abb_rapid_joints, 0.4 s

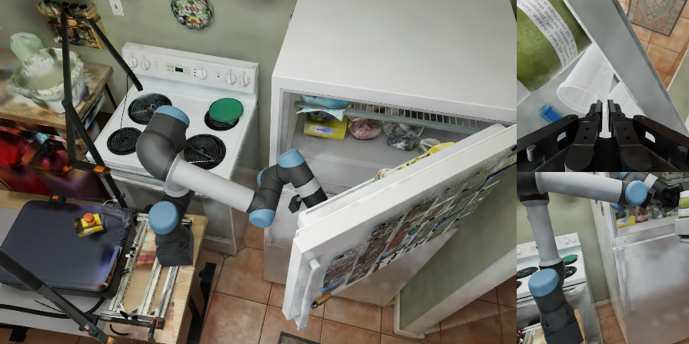R joints -200 -85 103 -157 -115 155, 613 -191 394, 49 -63 -60, 29 77 -57, 6. Camera 326 -713 1481, 4 58 -81, 100 -6 0
MoveAbsJ [-199.8,-85.2,103.5,-157.0,-115.2,154.9], vmax, fine, tool0;
g_MoveTo 6.5;

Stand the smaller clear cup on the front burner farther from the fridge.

MoveAbsJ [-197.2,-87.2,104.3,-160.9,-118.0,155.8], vmax, fine, tool0;
g_MoveTo 0.0;
